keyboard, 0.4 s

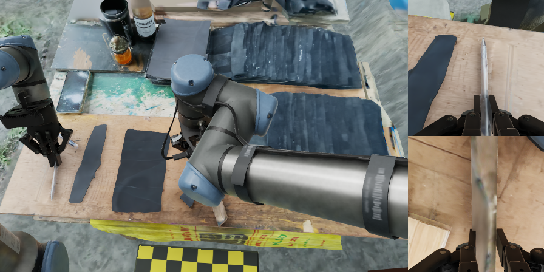R -27 701 321, 1 100 -2, -96 0 -29, 24. L -419 717 295, 8 76 -64, -99 0 -12, 11. Camera 736, -2 89 46, 100 2 0

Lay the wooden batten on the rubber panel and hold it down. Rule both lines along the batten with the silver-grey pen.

R> r1 z25 L> z19
